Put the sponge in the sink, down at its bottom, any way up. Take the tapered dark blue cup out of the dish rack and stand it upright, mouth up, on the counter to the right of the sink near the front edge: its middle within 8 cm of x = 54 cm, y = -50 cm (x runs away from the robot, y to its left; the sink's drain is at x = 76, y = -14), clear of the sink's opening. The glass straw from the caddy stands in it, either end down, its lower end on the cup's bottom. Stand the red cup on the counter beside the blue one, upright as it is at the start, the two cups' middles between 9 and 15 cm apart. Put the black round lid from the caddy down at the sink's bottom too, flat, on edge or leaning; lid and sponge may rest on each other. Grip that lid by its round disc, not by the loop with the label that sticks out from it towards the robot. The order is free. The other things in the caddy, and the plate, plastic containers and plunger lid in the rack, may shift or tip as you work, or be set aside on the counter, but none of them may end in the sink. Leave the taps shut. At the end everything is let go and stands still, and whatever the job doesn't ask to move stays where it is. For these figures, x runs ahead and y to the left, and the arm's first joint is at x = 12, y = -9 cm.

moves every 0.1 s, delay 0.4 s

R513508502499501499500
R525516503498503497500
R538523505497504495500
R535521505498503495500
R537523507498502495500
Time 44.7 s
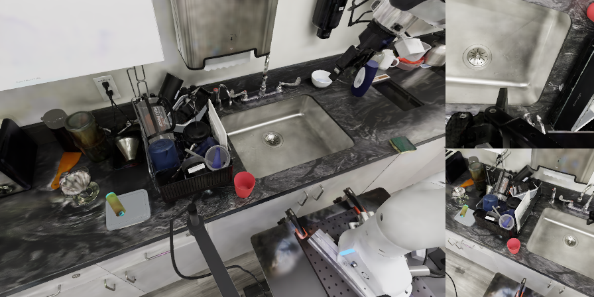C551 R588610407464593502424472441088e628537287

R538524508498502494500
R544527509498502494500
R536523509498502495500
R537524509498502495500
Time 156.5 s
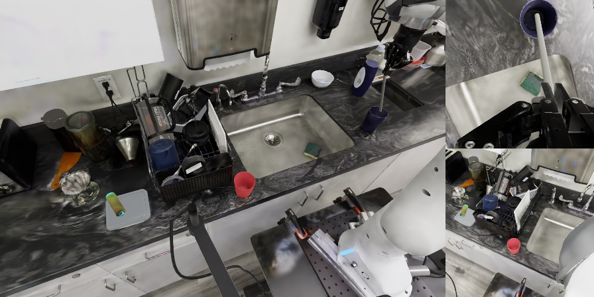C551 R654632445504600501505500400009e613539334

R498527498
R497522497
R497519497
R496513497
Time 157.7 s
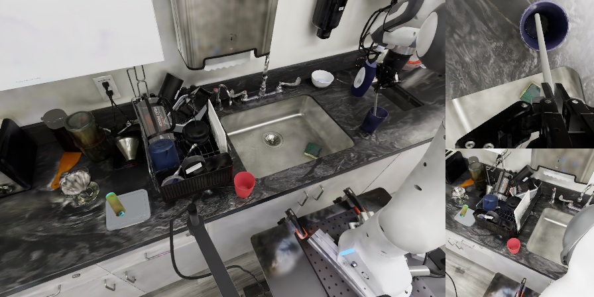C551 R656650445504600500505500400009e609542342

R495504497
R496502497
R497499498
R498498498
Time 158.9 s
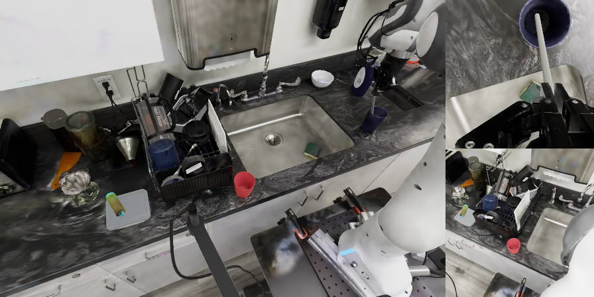C551 R655652444503600501506500400009e609542342

R501498500499501499540
R501496500499501499540
R498471499499501499540
R494447498499501499540
R482442492499504499540
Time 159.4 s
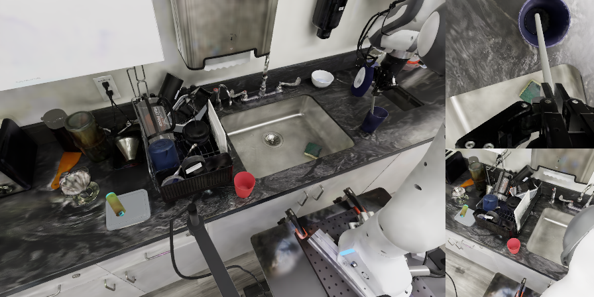C551 R655652444503600501506500400015e610542341

R471446486499507500540
R463459480498509500540
R470475480498508499531
R467488478497509499522
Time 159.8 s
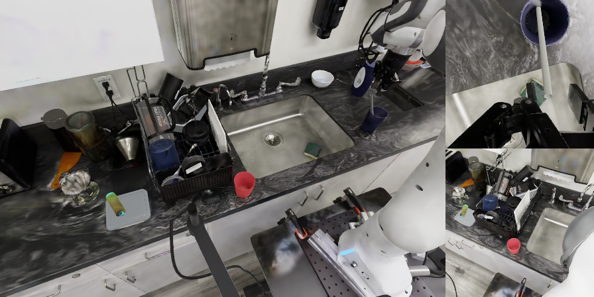C551 R653644445503600502506501400048e611540337

R464496476497510499512
R458498474497511499500
R464499476497510499500
R463498476498510499500
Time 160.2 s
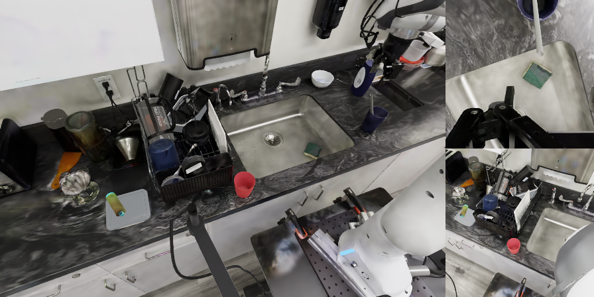C551 R644634442502600503500503400085e615537327

R464498475498510499500
R460498474498511498500
R467498477498510498500
R466498476498510498500
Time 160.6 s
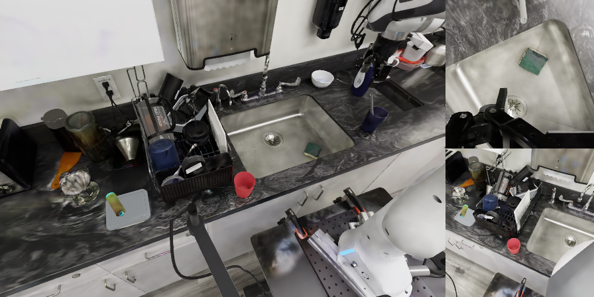C551 R630633437501600502491502400088e618535320

R465499476498511498500
R462499474498511498500
R469500478498510498500
R468500477498510498500
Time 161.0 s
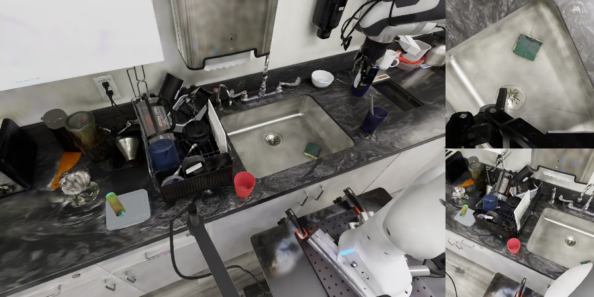C551 R620633432501600502484502401088e620535315

R467500477498510498500
R463500476498511497500
R470500479498510497500
R469500479498510497500
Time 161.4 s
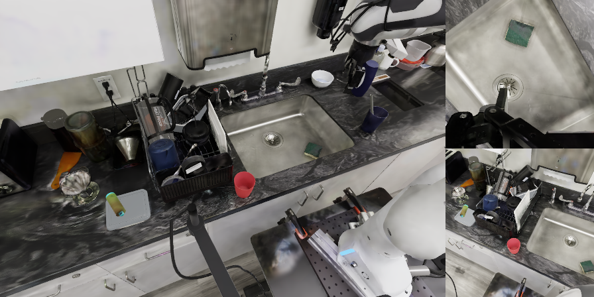C551 R607632427500600502475502403088e622534310

R469500479498511497500
R465500477498511497500
R470500480498510497500
R468500479498510497500
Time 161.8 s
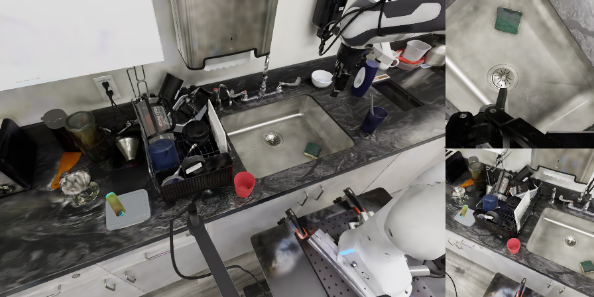C551 R596632422499600502468501405088e623534308

R467501479497511498500
R463501478497512498500
R468501480497510498500
R465501479497511499500
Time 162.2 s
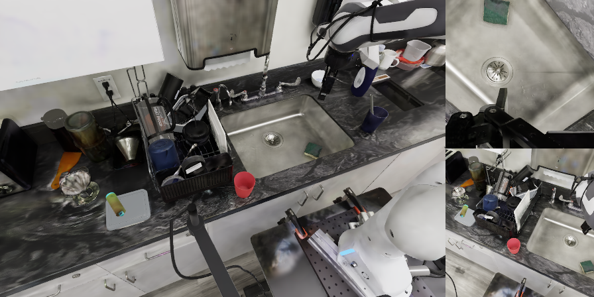C551 R585631417500600502461502408088e622534306

R463501478497511500500
R459501477497512500500
R466501480497511500500
R464501480497511499500
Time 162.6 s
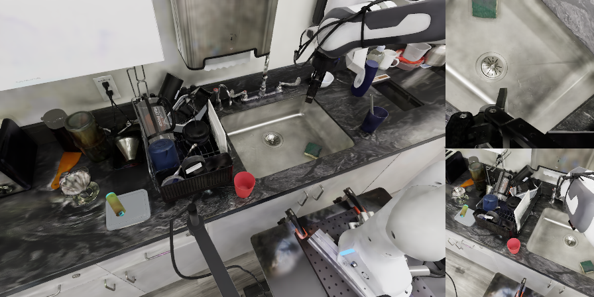C551 R573631412501600502453503412088e621534305

R463501480497512499500
R459502478497512499500
R465502482497511499500
R463503482497511499500
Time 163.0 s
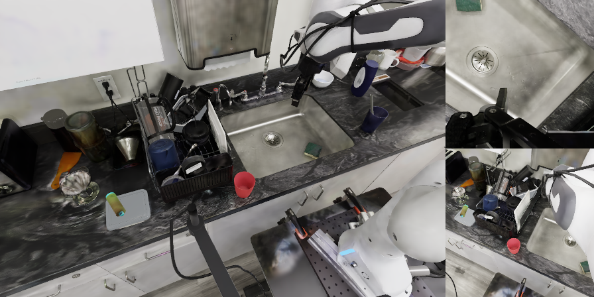C551 R563631408500600502447502415088e620534304

R462504483497511499500
R457504483497512499500
R462504487497511499500
R460504488498511499500
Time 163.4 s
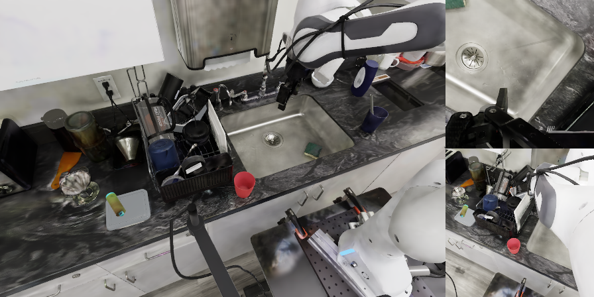C551 R552630402500600502440502420088e619534304

R458505488498511499500
R453506486498512499500
R459506489498510499500
R458506488498511499500
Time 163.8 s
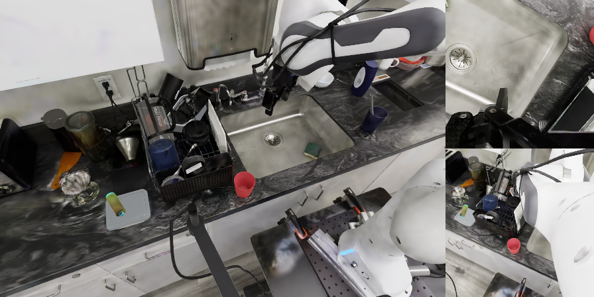C551 R542630395499600502434501425088e617534304

R457507487498511499500
R453507484498512499500
R459507487498510499500
R458508486498510499500
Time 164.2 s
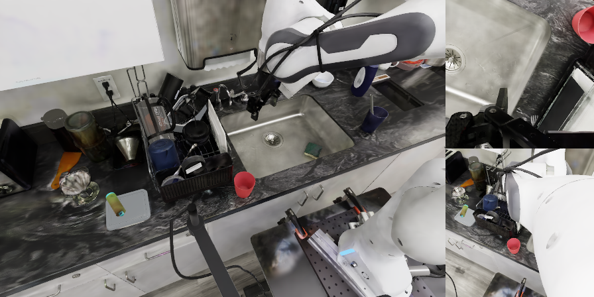C551 R530631389499600502427501431088e613533306

R457509485498511499500
R453510482498512499500
R459509485498510499500
R458510484497510498500
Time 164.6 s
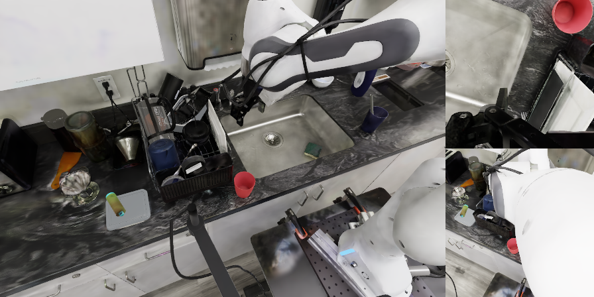C551 R520632384499600502423501436088e609534307

R457510483497511499500
R453511481497511499500
R459510484498510499500
R457511483498510498500
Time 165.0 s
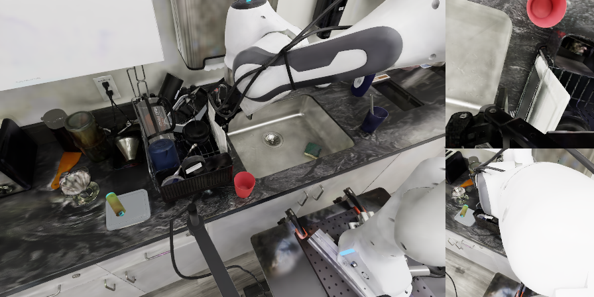C551 R510634378499600502418500442088e604534309

R456511483498511498500
R453511482498511498500
R459511485498510498500
R462511487499509498500
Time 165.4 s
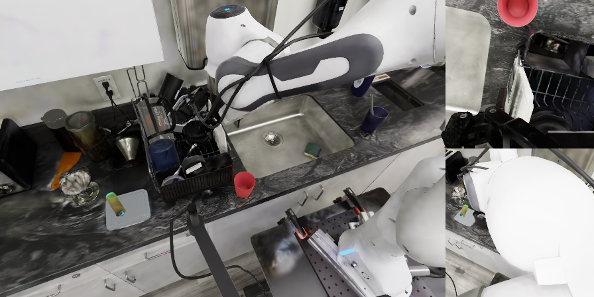C551 R498635371499600501414500449088e598535312

R467510490499508498500
R470509492499508498500
R473509493500507498500
R477508495500506497500
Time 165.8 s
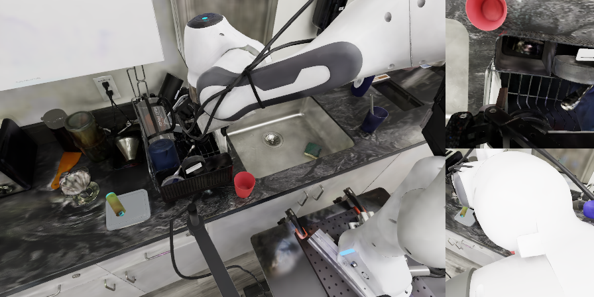C551 R489637365498600500411499455088e594536314

R480508497500506497500
R483507498500505497500
R485507499500505497500
R486507499500505497500
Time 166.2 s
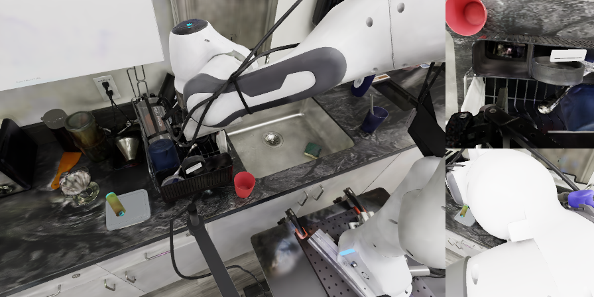C551 R482638361498600500409498459088e589537315

R487507499501504497500
R488507499501504497500
R491506501501503497500
R493506503501503497500
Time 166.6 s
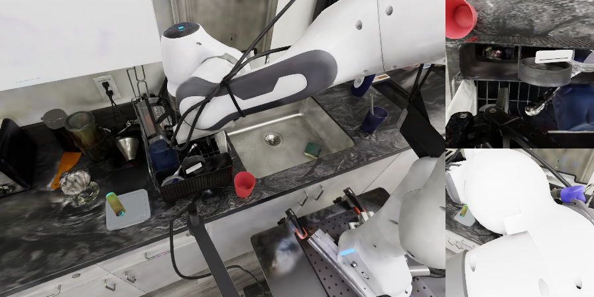C551 R479638360497600499408497461088e587538316

R494506504501503496500
R495506504501503496500
R495506504501503496500
R497505503501502496500
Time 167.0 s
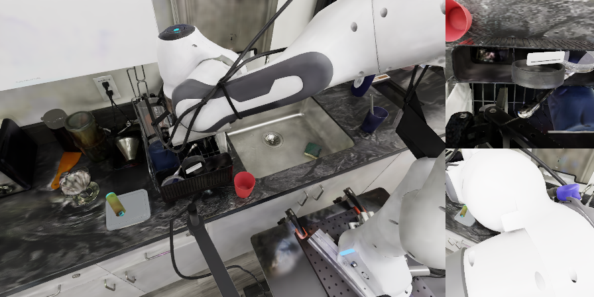C551 R477639359497600499408497462088e586539317

R499504503500501497500
R501501502
R502499502
R502498501
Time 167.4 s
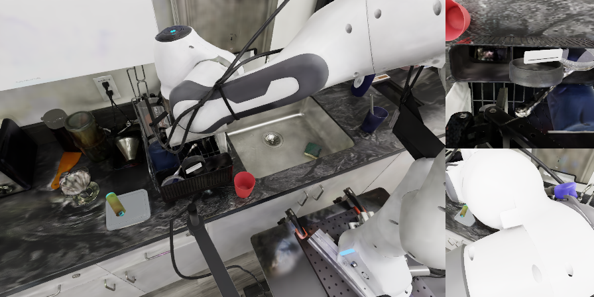C551 R476640359499600500407499464088e584539317

R502498500
R502499499
R502499498
R502499499
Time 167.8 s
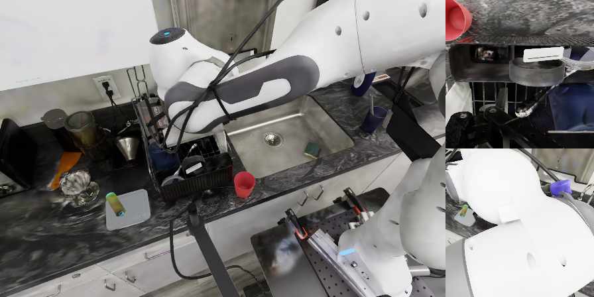C551 R475640360501600500406500465088e583540318

R502499499
R502499499
R502499499
R502499499
R502499499
R502500499
R502500499
R502501499
R502501499
R502501499
hold
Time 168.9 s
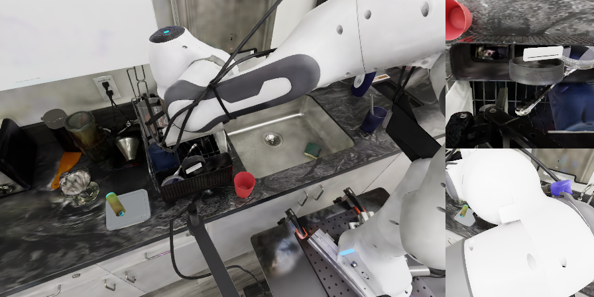C551 R475640360500600500407500464088e583540318

hold
hold
hold
hold
R500515501
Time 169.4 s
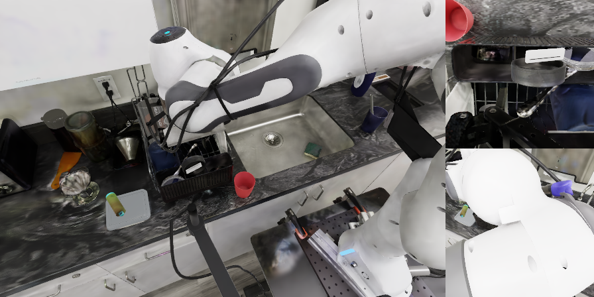C551 R476640360501600500407501464088e583540318

R500530501
R500541501
R498539503
R497537504
R496531505501499501500
R495527505
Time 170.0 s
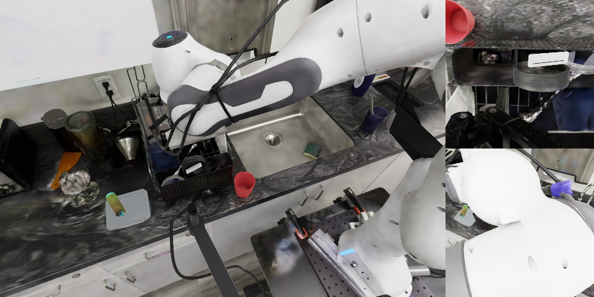C551 R477645359501600499407501464088e583540318

R495524505
R495521505
R495518505
R494516505
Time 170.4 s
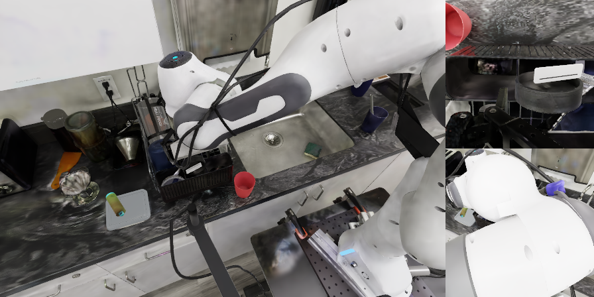C551 R478655359501600499407501464088e580541319

R494515505
R494515505
R495515505
R494513505
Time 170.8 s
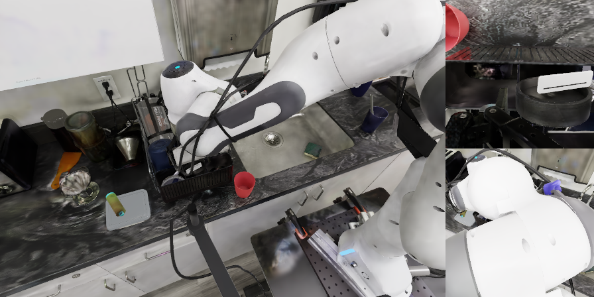C551 R479659359501600499407501464088e579542320

R494510504
R494507504
R494505504
R494505504
